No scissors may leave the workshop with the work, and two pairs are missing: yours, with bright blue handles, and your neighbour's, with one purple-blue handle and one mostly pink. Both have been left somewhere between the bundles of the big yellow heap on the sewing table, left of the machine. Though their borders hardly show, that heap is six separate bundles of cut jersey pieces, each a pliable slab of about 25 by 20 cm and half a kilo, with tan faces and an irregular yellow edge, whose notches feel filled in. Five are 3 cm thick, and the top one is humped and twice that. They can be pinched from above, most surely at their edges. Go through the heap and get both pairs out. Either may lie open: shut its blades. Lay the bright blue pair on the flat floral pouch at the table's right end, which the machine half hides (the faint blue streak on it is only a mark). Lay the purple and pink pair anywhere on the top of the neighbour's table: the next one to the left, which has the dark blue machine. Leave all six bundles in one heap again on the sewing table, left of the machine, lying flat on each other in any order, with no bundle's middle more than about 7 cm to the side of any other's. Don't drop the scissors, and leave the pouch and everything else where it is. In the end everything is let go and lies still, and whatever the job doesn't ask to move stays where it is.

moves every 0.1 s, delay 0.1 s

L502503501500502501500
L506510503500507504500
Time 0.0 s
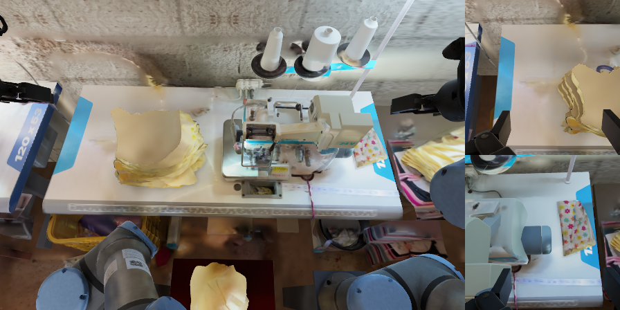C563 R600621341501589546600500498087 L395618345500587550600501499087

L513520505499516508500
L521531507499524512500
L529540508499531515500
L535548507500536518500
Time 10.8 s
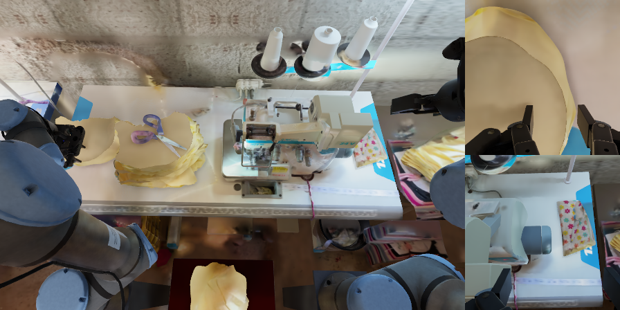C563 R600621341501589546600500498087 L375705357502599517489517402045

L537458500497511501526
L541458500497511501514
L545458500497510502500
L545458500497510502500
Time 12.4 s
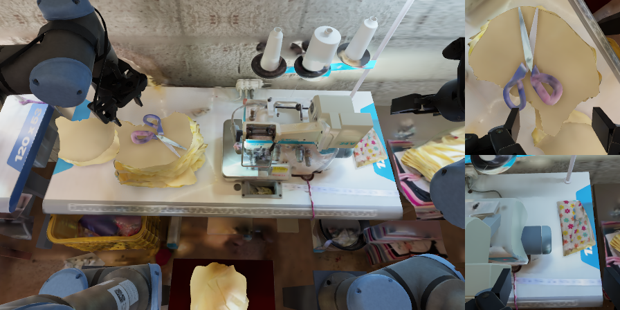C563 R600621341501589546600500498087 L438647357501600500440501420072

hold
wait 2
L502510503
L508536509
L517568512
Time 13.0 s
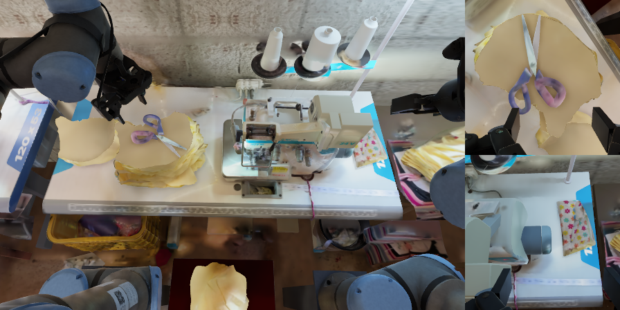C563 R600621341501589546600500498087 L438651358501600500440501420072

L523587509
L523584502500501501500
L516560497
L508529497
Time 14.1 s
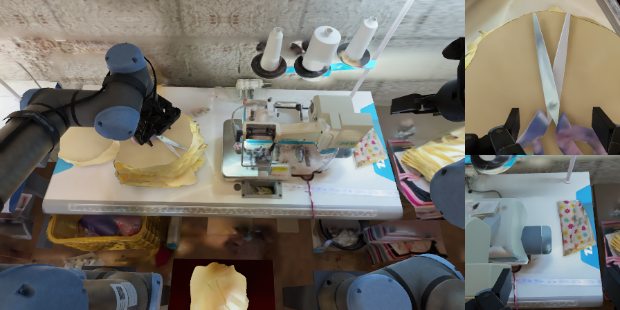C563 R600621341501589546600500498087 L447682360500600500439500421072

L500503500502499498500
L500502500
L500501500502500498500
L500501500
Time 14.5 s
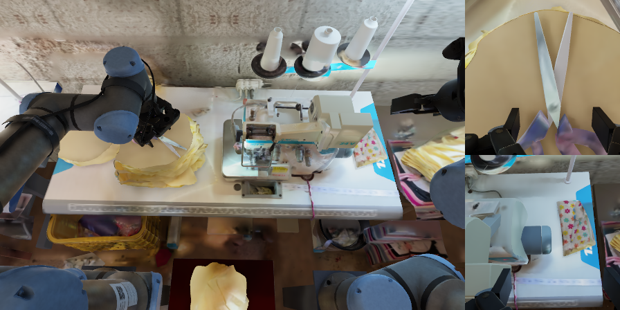C563 R600621341501589546600500498087 L447683360502600502440503420072

L500502500
L500503500
L500503499
L500503499
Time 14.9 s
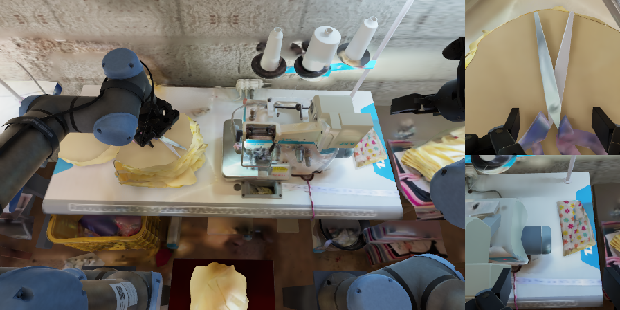C563 R600621341501589546600500498087 L447683360503600503440504420072

L500503499
L500503500
L500504500
L500504500
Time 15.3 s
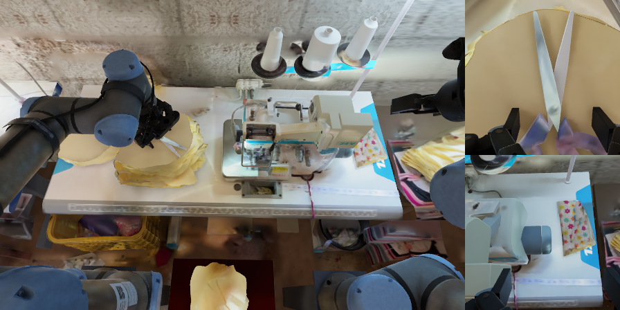C563 R600621341501589546600500498087 L447684360503600503440504420072

L500503500
L500503500
L500504500
L500500500
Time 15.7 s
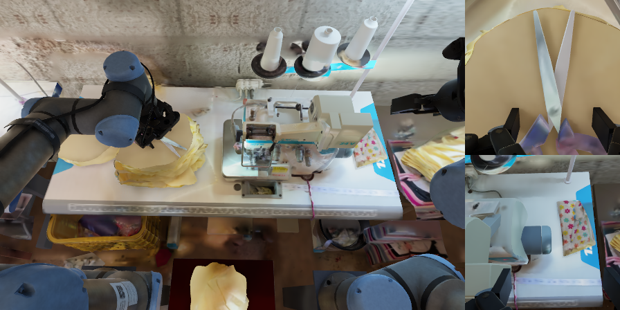C563 R600621341501589546600500498087 L447685360503600503440504420072

L500500500
L500498499
hold
L500498500
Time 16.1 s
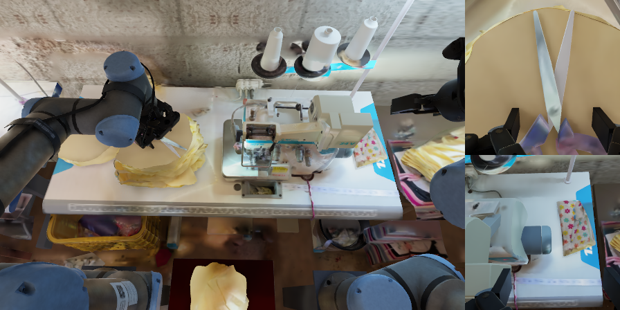C563 R600621341501589546600500498087 L447685360503600503440504420072

L500497500
L500497500500500500460
L500497500500500500460
L500498500500500500460
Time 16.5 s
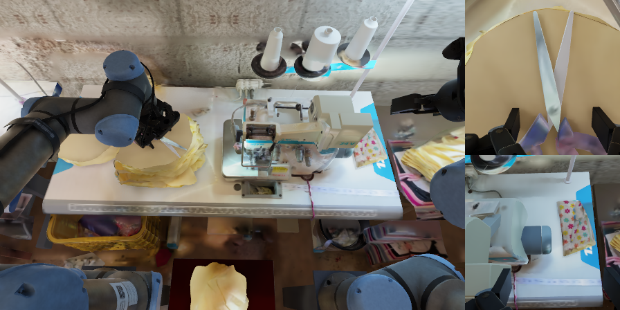C563 R600621341501589546600500498087 L447684360502600503440504420057

L500499500501500500460
L500500500501500500460
L500499500500500500468
L500487499500500500473
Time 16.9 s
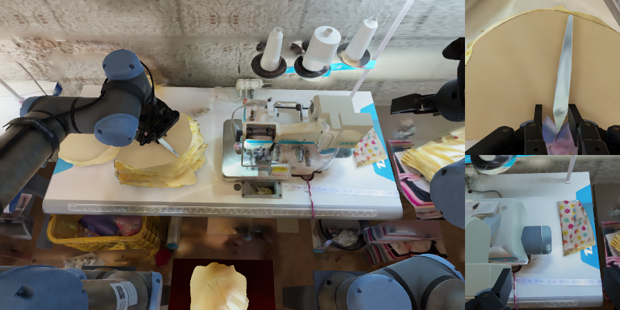C563 R600621341501589546600500498087 L446684360502600503440504420027

L500474499500500500473
L500477500501500500473
L500490501
hold
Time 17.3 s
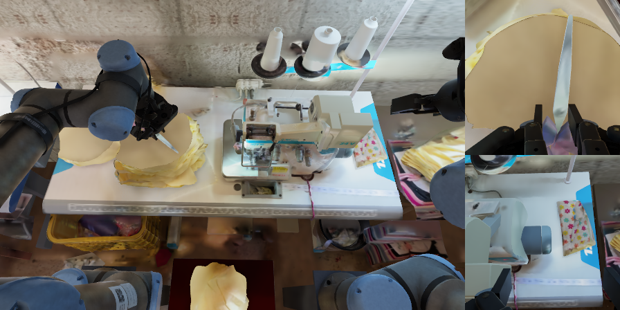C563 R600621341501589546600500498087 L447678360502600503440504420027

hold
hold
hold
L496482499
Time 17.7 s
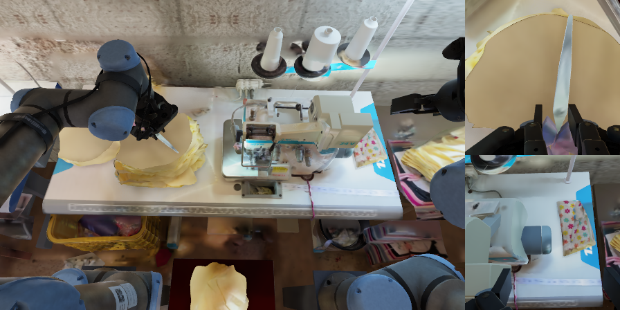C563 R600621341501589546600500498087 L447678360502600503440504420027

L491465499
L479455500500492500490
L470460500499483499490
L460466499499476499490
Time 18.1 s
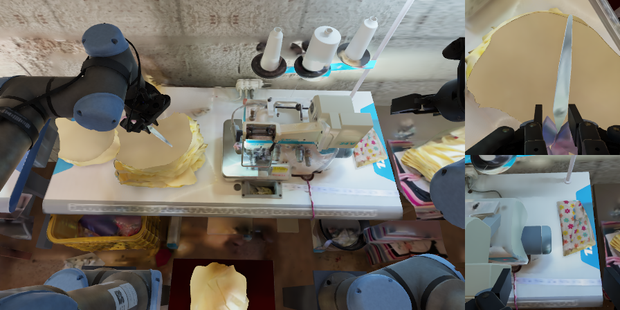C563 R600621341501589546600500498087 L440665359502600503447504415027

L456469498500476499490
L453471498500477499490
L452471498500477499490
L470480499500485499490
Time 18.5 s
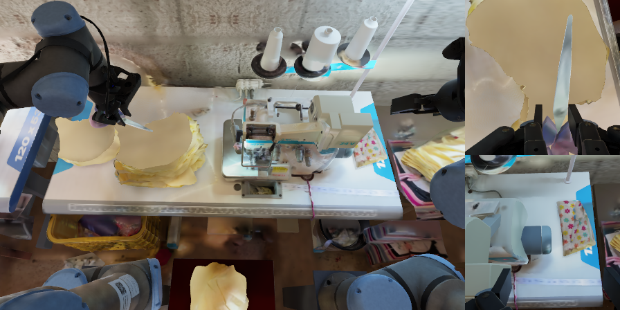C563 R600621341501589546600500498087 L424655359503600503474503403027

L488491499500494500490
hold
hold
hold
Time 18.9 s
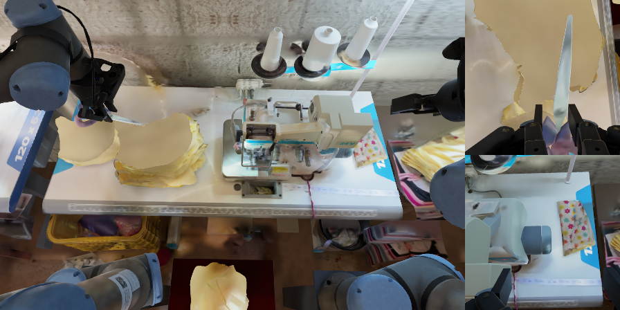C563 R600621341501589546600500498087 L421652358503600503480504402027

hold
L493503505500497500490
L473512516500489500490
L443525530499478500490
L411540539499468500490
L384553538498460500490
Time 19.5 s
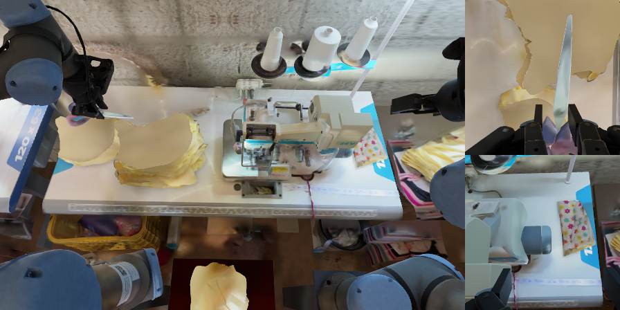C563 R600621341501589546600500498087 L404660367502600503502503400027

L362564529499454501490
L407545513499469500490
L401549501499468500490
L388559487499464500490
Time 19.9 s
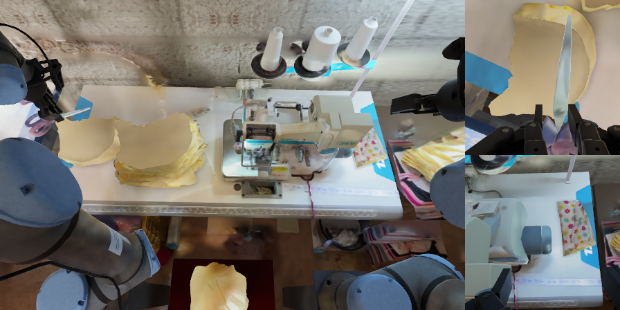C563 R600621341501589546600500498087 L366678374501600502544502410027

L399552488499468500490
L408550476499470500490
L409553466499468500490
L388567450499461500490
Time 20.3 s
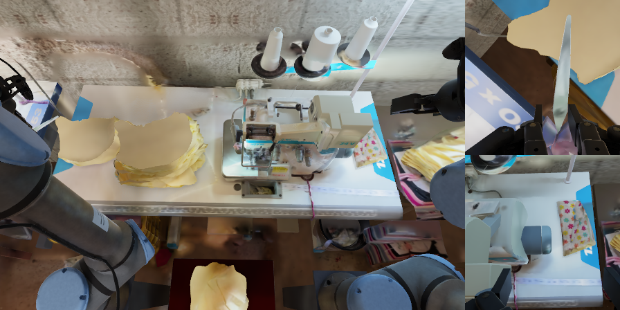C563 R600621341501589546600500498087 L325699365500600501580500440027

L418552455499470500490
L450534468499481499490
L479515486500491500490
L494504496
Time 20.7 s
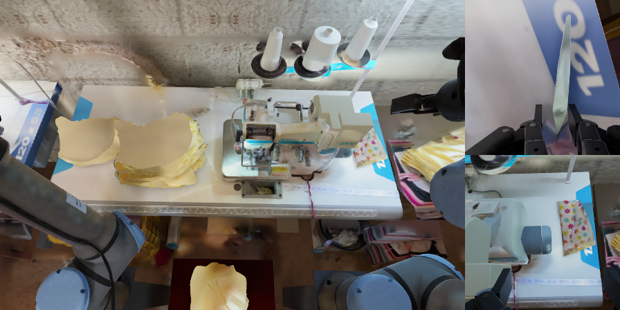C563 R600621341501589546600500498087 L303714353500600500594500465027

hold
hold
hold
hold
L500499500500500500519
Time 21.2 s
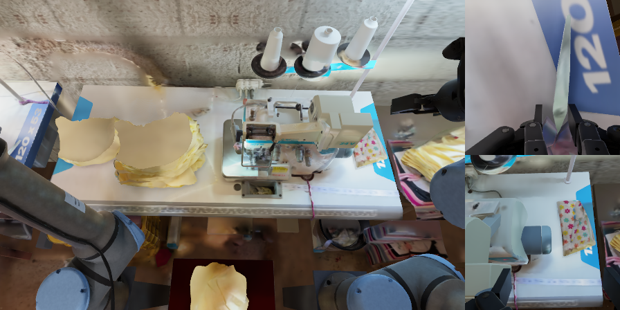C563 R600621341501589546600500498087 L303714353500600500594500465027

L500498500500500500519
L500495500500500500519
L500491500500500500514
L503477500
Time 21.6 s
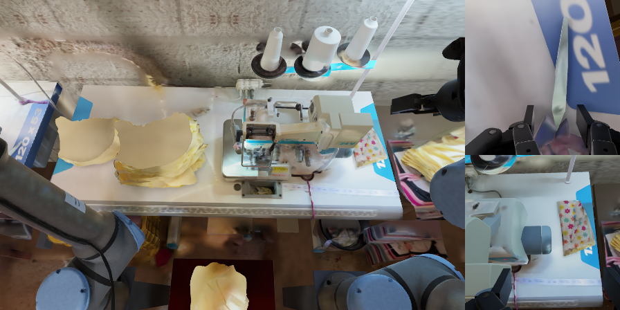C563 R600621341501589546600500498087 L303713353500600500594500465045

L507465500
L516454500500509500500
L523454500500517500500
L531452499500524500500
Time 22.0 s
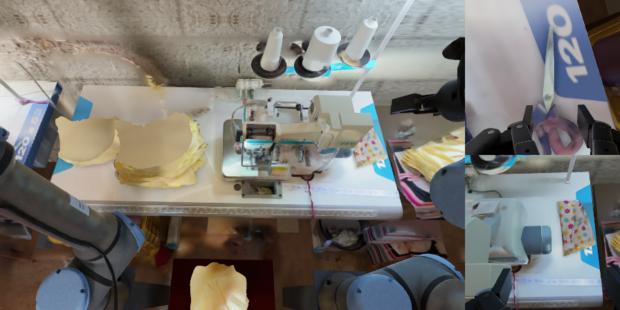C563 R600621341501589546600500498087 L308698352500600500590500456045

L535452499500523500500
L525468499500515500500
L511488499500506500500
L500501500
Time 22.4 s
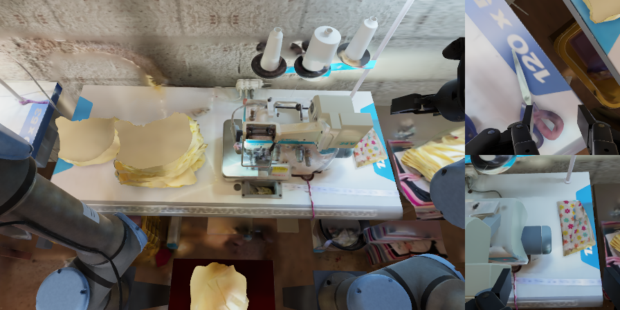C563 R600621341501589546600500498087 L317686352500600500579500439045

hold
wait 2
L507498504500501500500
L524490513500505501500
L551478525501511502500
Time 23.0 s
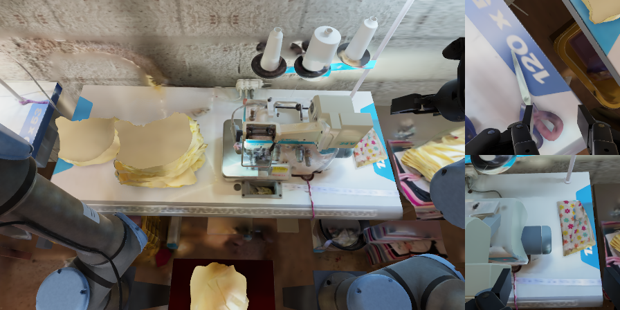C563 R600621341501589546600500498087 L318686353500600500579500438045

L579467533502517502500
L603459535503522502500
L622454530504525503500
L635451519504528503500
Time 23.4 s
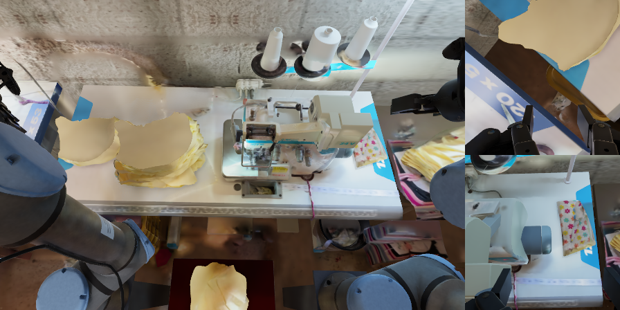C563 R600621341501589546600500498087 L353672366497600504560505420045

L641452504505529503500
L640454487505529502500
L633458472505528502500
L619463461505527501500
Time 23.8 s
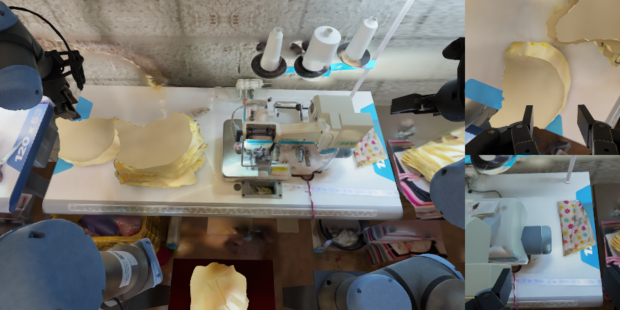C563 R600621341501589546600500498087 L404654364497599511527512404045

L601469455504524501500
L581476455504521500500
L559483462503516500500
L535490474502510500500
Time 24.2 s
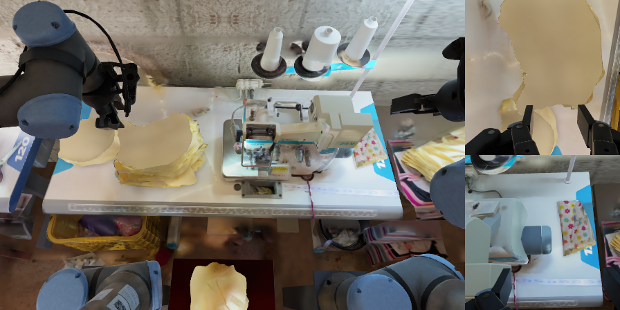C563 R600621341501589546600500498087 L436645349500599517500517401045

L515496488501504500500
L503499496
hold
hold
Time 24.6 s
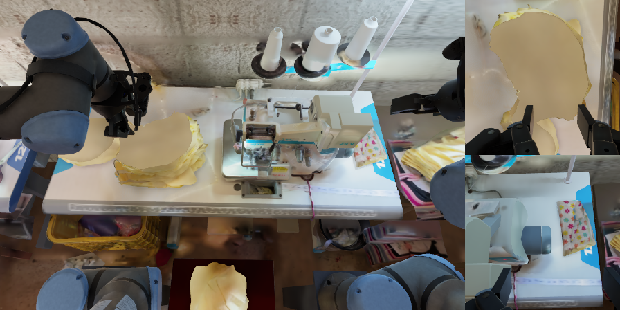C563 R600621341501589546600500498087 L439644346501598518497518402045

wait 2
L501508499
L503529496
L506556489500501500500
L508576481500502500500
L508580475
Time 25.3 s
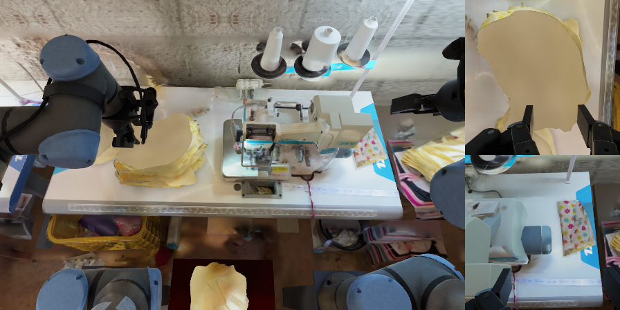C563 R600621341501589546600500498087 L441661343501598518496518402045

L507571473500502500500
L505548479
L503522490
L501505498
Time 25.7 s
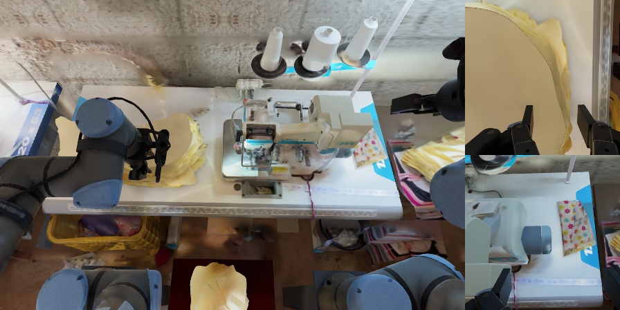C563 R600621341501589546600500498087 L443680335502598517494518402045

hold
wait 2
L500504500
L500507500
L500509499499500501500
